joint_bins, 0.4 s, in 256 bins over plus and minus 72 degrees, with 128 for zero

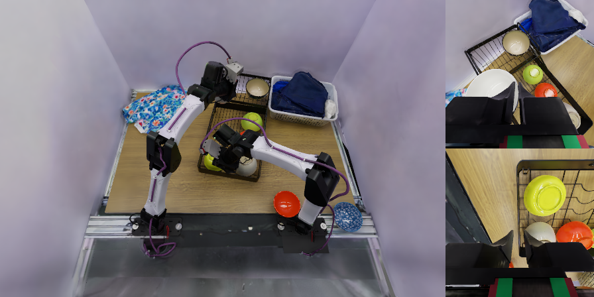R joints 53 101 84 -52 -10 -24, 214 12 121, 6 40 -91, 98 -19 -1, 25. L joints -28 126 128 -29 16 8, 524 -20 241, 62 -64 -46, -72 -70 1, 9. Camera -162 36 949, 49 -1 -87, 0 -100 1

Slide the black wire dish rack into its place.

128 128 128 128 128 128 72 128 128 127 128 128 128 0
